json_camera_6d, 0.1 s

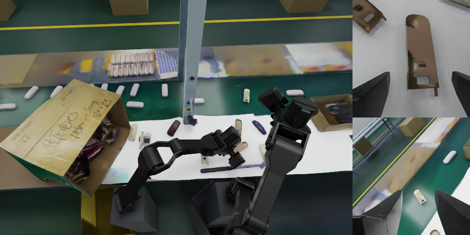R 365 -45 651, 42 -51 75, 67 73 13, 32. L 270 155 920, 60 20 77, 46 70 -55, 60. Camera 894, 0 -55 -84
{"right": {"position": [0.365, -0.045, 0.651], "rotation": [0.615, -0.446, -0.650, 0.668, 0.733, 0.129], "gripper": 0.032}, "left": {"position": [0.270, 0.155, 0.920], "rotation": [0.648, -0.686, -0.330, 0.463, 0.699, -0.545], "gripper": 0.060}}

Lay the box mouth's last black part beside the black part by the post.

{"right": {"position": [0.364, -0.045, 0.641], "rotation": [0.602, -0.429, -0.673, 0.673, 0.726, 0.140], "gripper": 0.032}, "left": {"position": [0.267, 0.149, 0.908], "rotation": [0.647, -0.687, -0.332, 0.461, 0.699, -0.547], "gripper": 0.059}}
